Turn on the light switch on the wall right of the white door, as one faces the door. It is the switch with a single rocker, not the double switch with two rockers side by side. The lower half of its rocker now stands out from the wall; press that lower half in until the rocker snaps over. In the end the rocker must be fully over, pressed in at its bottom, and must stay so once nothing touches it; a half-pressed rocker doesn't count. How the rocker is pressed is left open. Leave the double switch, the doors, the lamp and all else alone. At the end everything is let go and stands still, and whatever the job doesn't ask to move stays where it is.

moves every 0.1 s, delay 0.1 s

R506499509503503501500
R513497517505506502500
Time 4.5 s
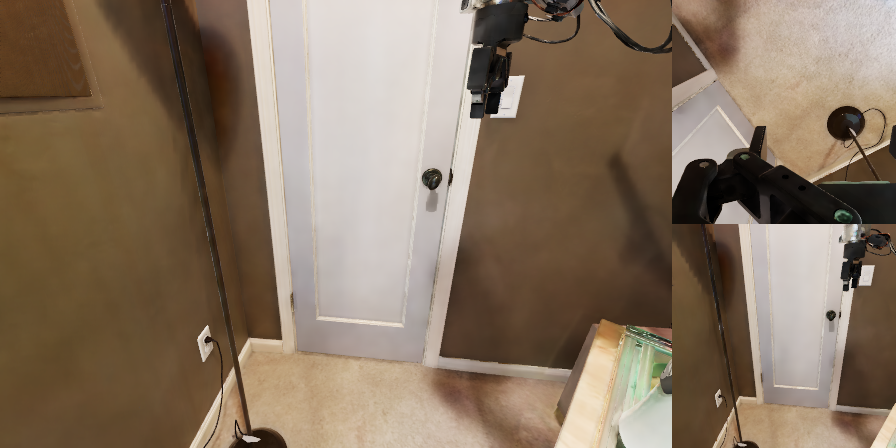C524 R565511392503600500437502422085e615430284

R525494534510511504500
R536492547514515506500
R543491555517518506500
R545491557518520507500
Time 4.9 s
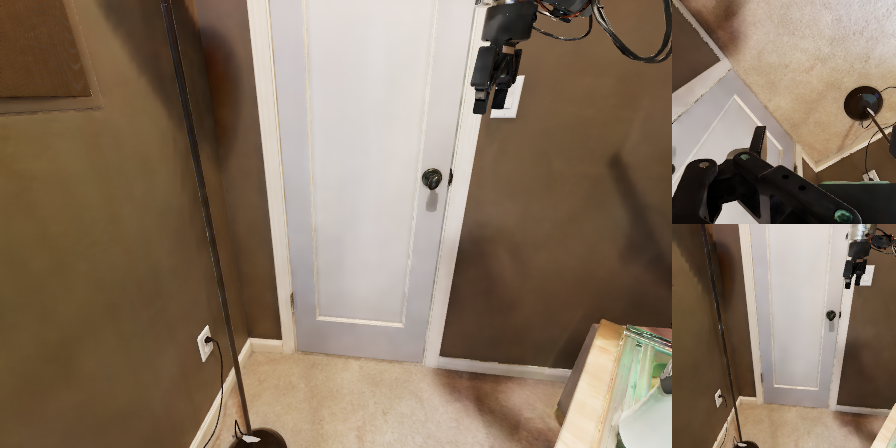C524 R571510401499600509429506429085e614430283

R544492557518520506500
R543492557518520506500
R542492558518520506500
R542493559517520506500
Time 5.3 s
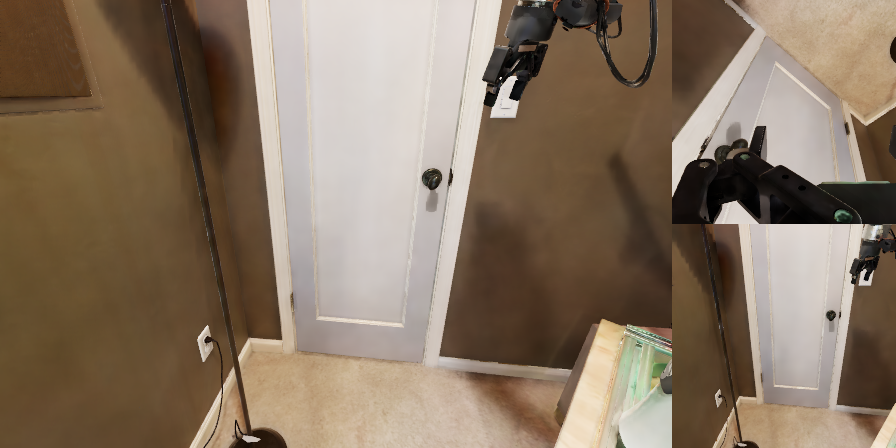C524 R585506418495596528416511447085e614430284

R543493559517520506500
R544492560517520506500
R544490561517520506500
R545489562517520506500
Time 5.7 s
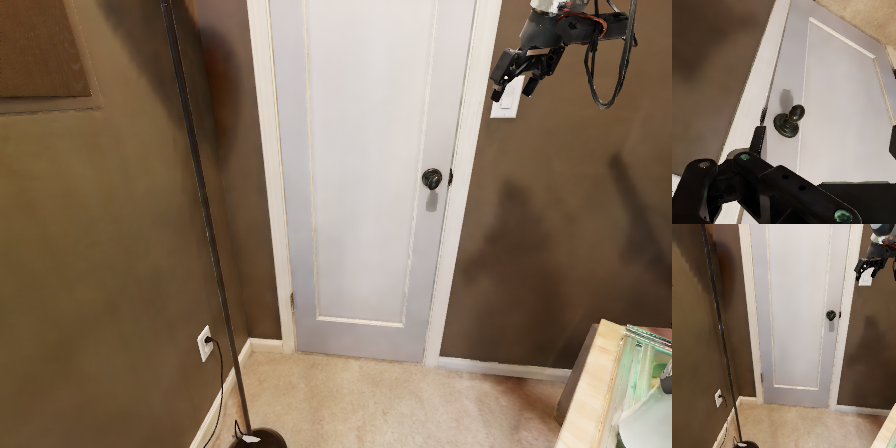C524 R597504435495589546407512466085e612429289

R544488563517520506500
R544489564517520507500
R543489565517520508500
R544489566517520508500
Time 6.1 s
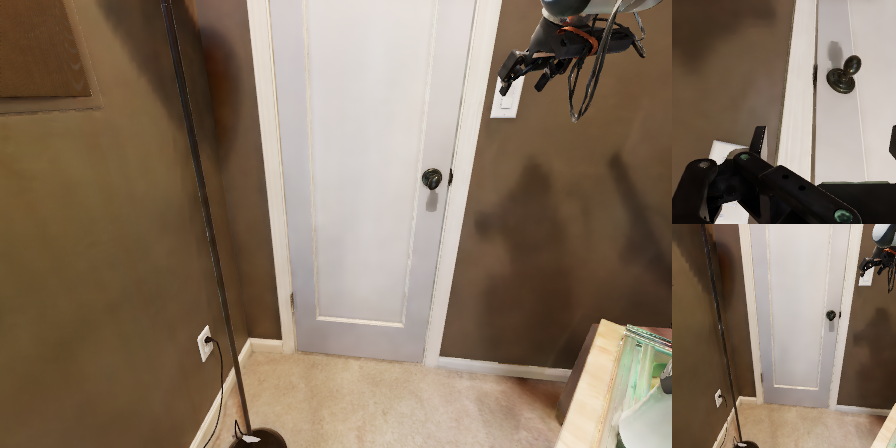C524 R610501451499579561401509487085e609428298

R541490562516519507500
R537490557514517505500
R528492547511513504500
R521493538509510503500
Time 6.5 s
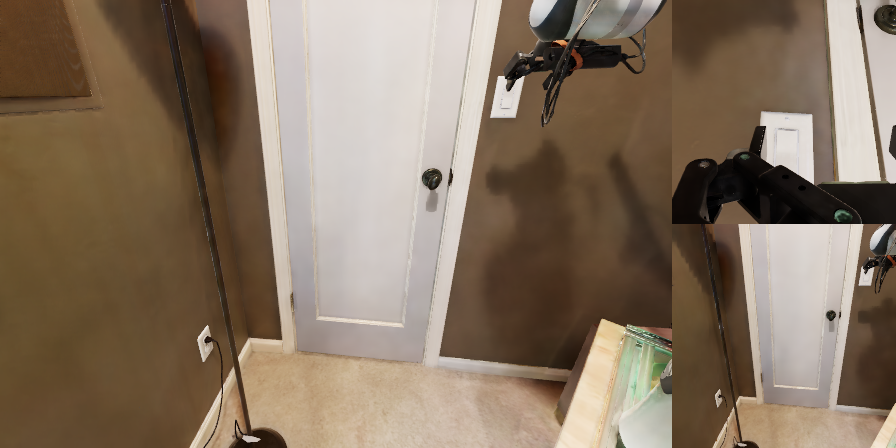C524 R622499466506569572400503506085e605428310

R513494526506507502500
R507494517504504501500
R504494511502502500500
R502494507
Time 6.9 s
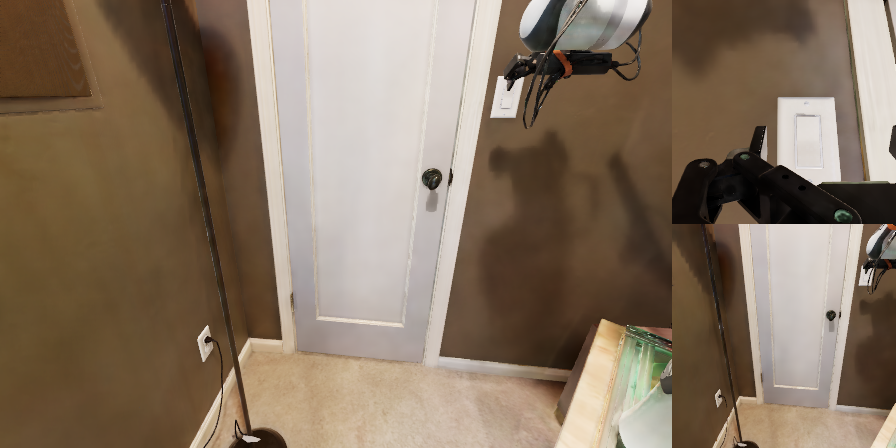C524 R626499472510566575401501512085e602429317

R502495506
R501496505
R501497505
R500498504
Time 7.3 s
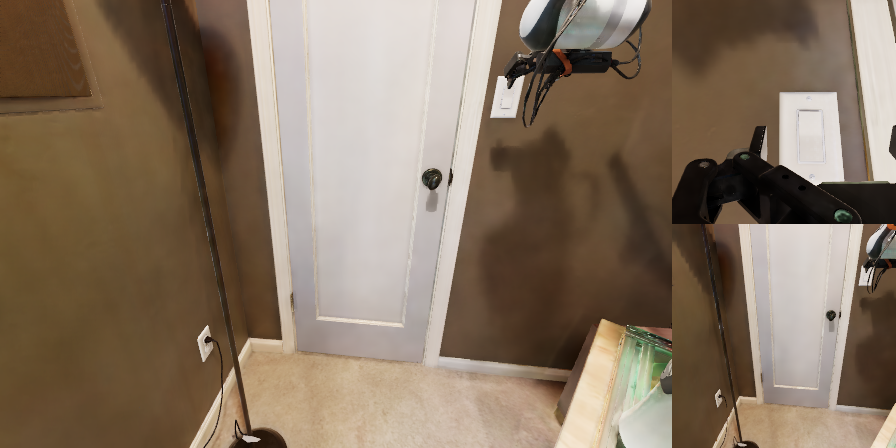C524 R626497473510565575401501513085e602430318

R499500502
R499500501
hold
hold
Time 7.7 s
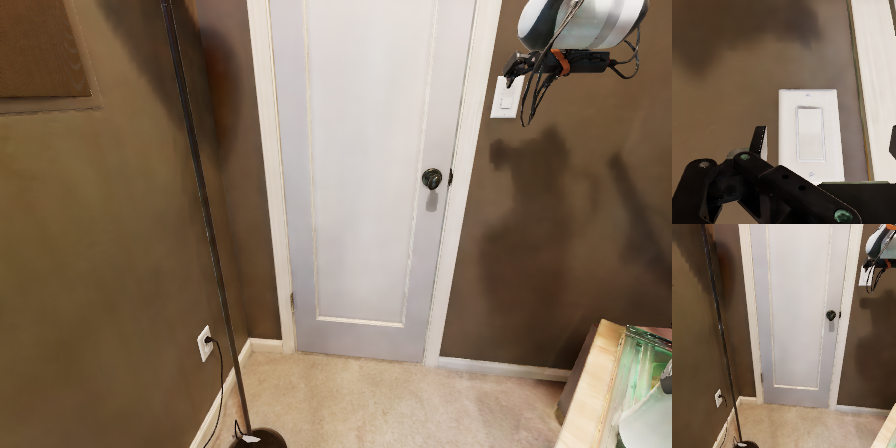C524 R626497474510565575401501513085e601430318

hold
hold
R501506505500500501460
R501513510500500501460
R502522521500499499460
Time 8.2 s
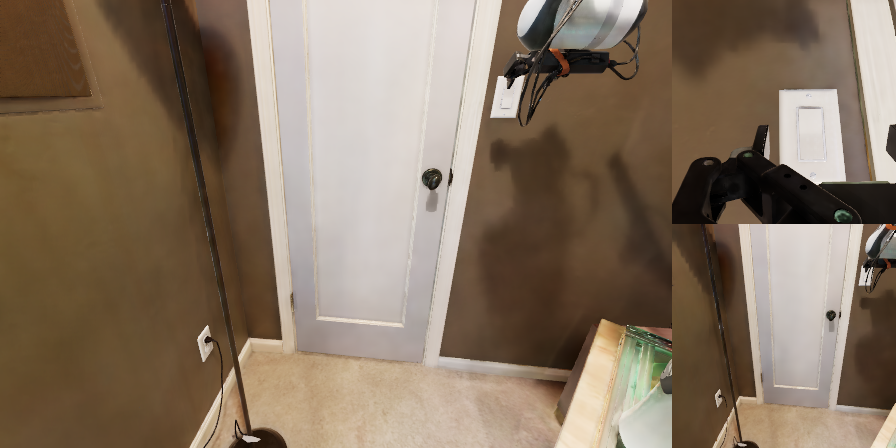C524 R626498474510565576401499514077e601430319

R503529529500499498460
R504531537500499497460
R505529540500499497460
R507521534500499497460
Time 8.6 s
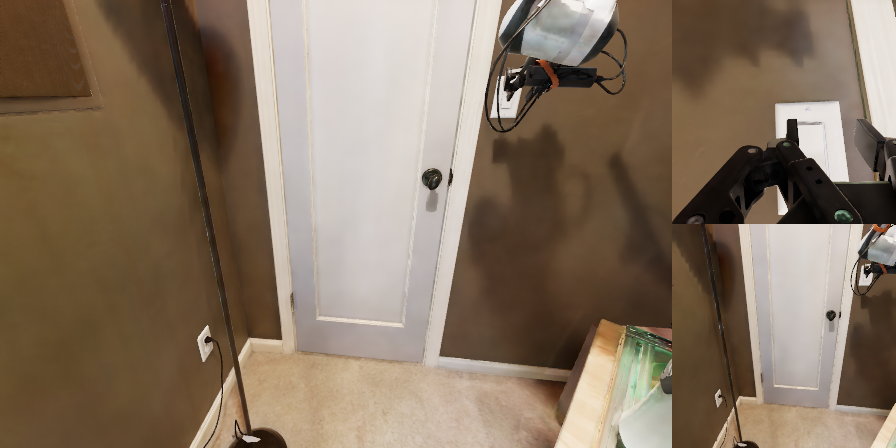C524 R626505481509565576401498514038e597433328

R508514531500499497467
R507507528500499498476
R506502523500498498486
R504501519
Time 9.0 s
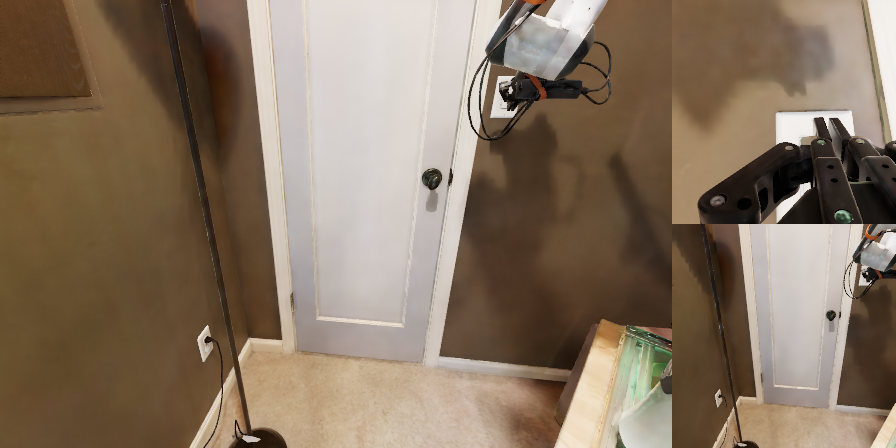C524 R628510489511564576401499515002e595437337

R503501516
R502501511
R501501510
R501502509
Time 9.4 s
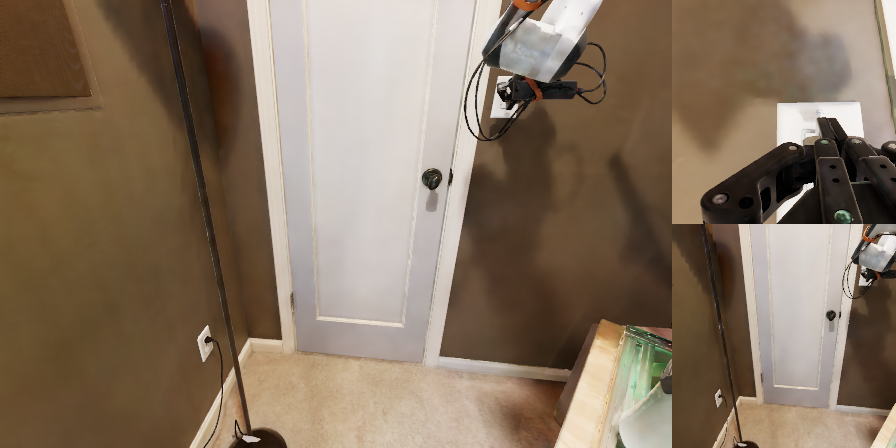C524 R629510493512563576401501515000e594439341

R501502508498498501500
R501502507498498501500
R500503507498498501500
R500503506498498501500
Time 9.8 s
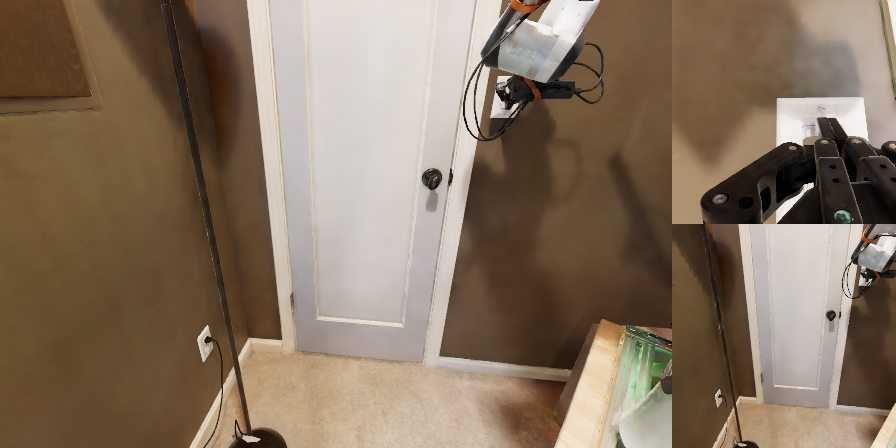C524 R629509495512563577401501515000e594441343

R500503506498498501500
R500503506498498501500
R500503505498498501500
R500503504498498501500
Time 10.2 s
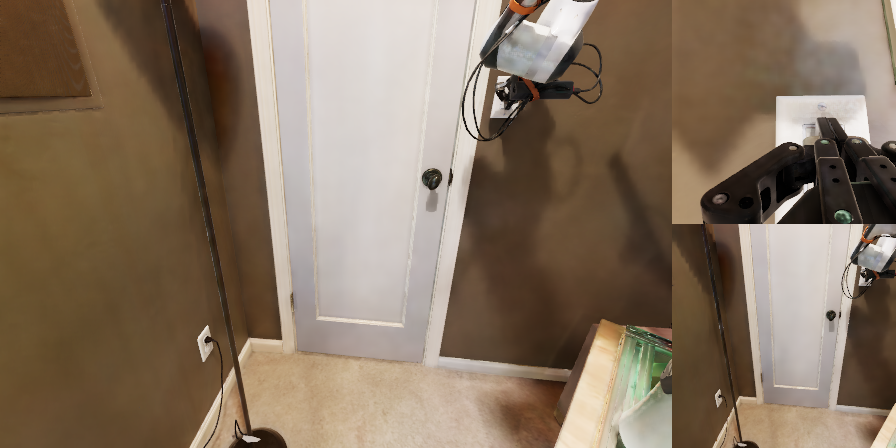C524 R629509496512563577401501515000e594441343

R500503504498498501500
R500503504498498501500
R500503504498498501500
R500503504498498501500
R500503504498498501500
R500503504498498501500
R500503504498498501500
R500503504498498501500
R500503504498498501500
R500503504498498501500
R500503504498498501500
R499502494498498501500
R498500484498498501500
R496494470498498501540
R494489458498498501540
R493484451498498501540
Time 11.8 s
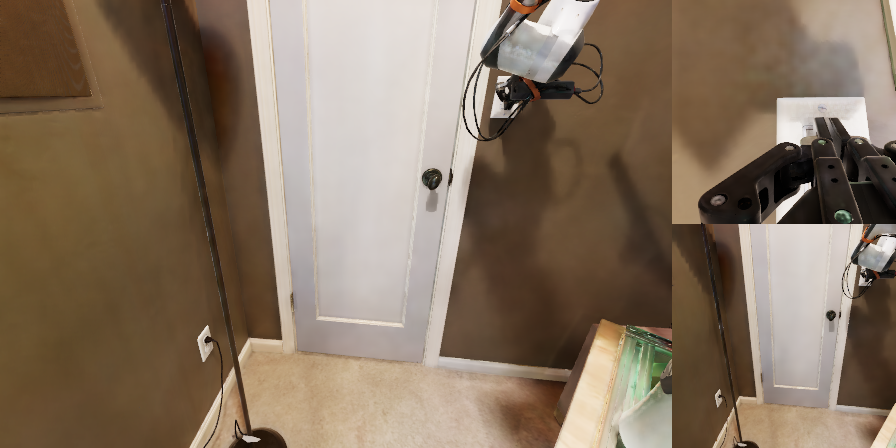C524 R629509495512563576401501515008e594440342

R493486456498498501540
R492478451498498501540
R491470447498498501540
R492477455498498501540
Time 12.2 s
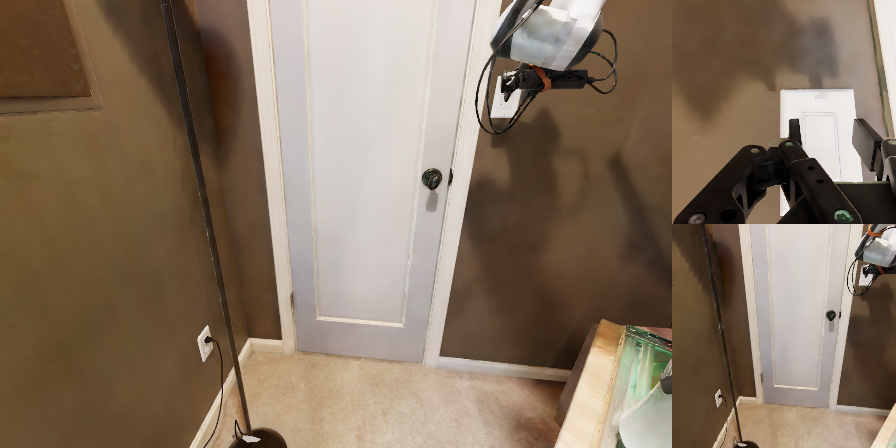C524 R628503486513563577401502515044e595435333

R491488463498498503536
R493500473497498503527
R494506481497498502518
R495507486497498501509
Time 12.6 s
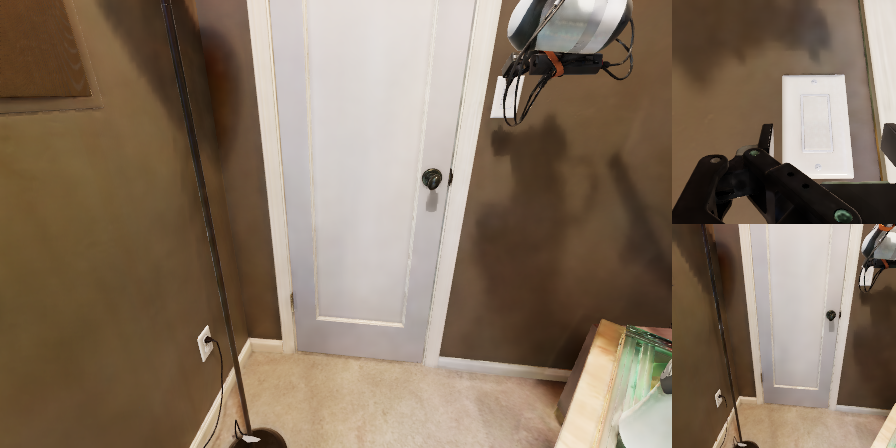C524 R627496479512562577401500515081e599431323

R496506488497498501500
R497503490497498501500
R498501492
R499499495
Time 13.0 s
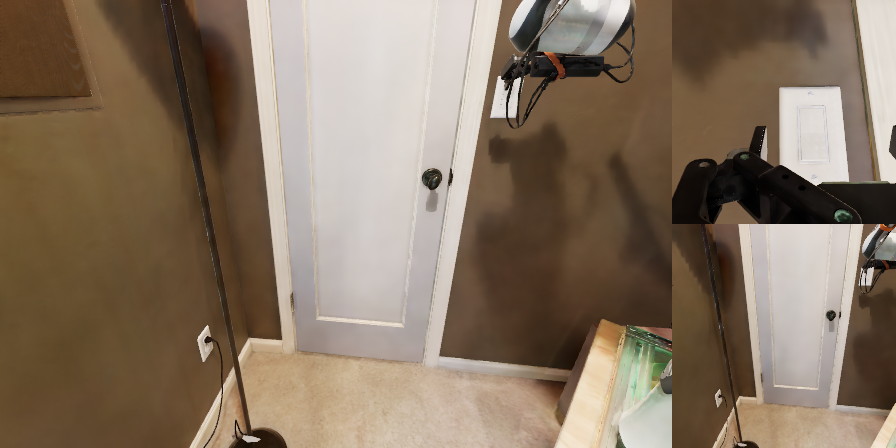C524 R627498477511564576401500514085e599431322

R499499498
hold
hold
R500501502
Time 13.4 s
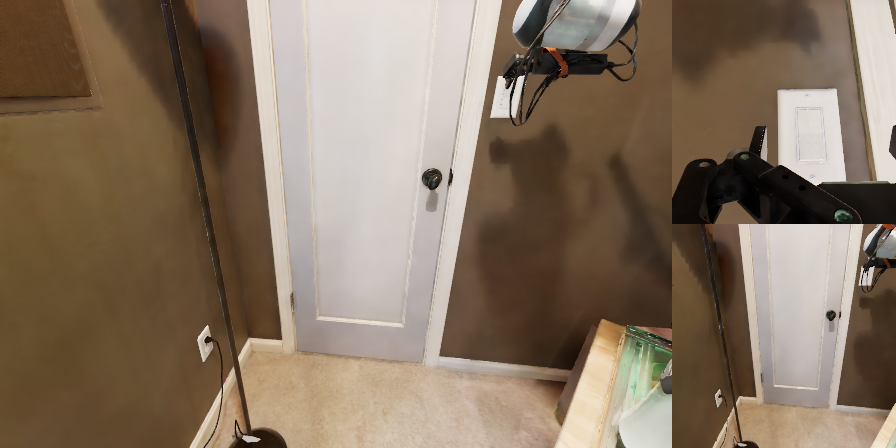C524 R626498475509565576401499513085e600430320

R500500502
R500500502
R501500502
R501500502
R501500502
R501500502
R501500502
R501500502
R501500502
R501500502
R501500502
R501499502
R501499502
R501499502
hold
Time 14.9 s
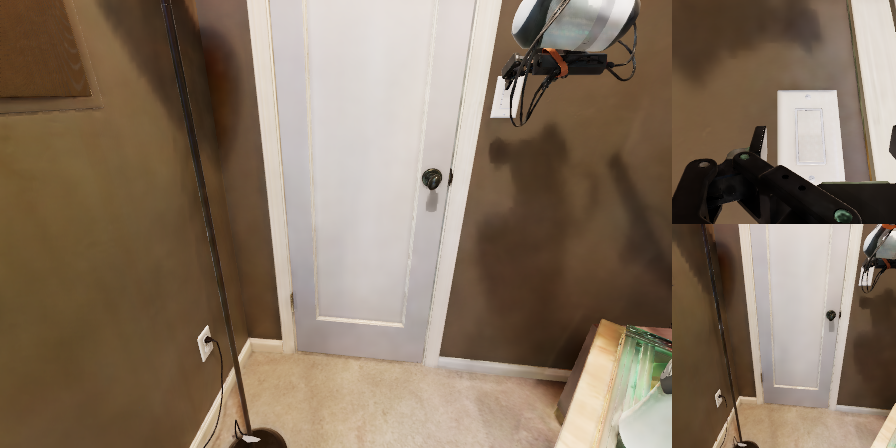C524 R626498476510565575401500512085e600430320

hold
hold
hold
hold
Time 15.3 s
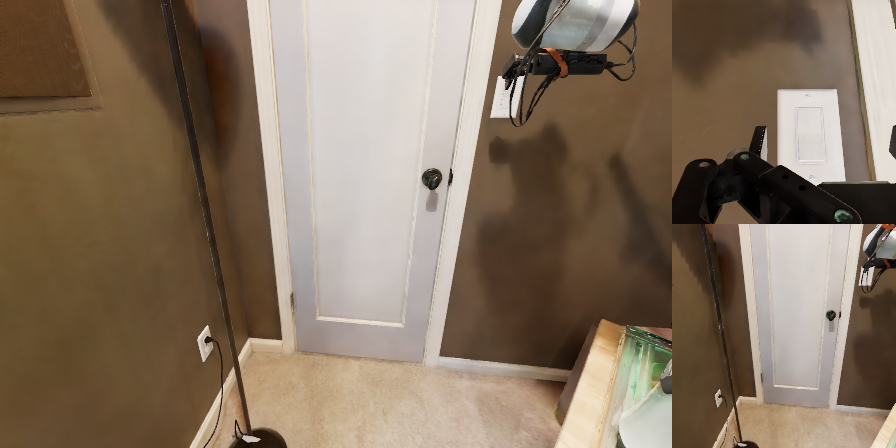C524 R626498476510565575401500513085e600430321

done
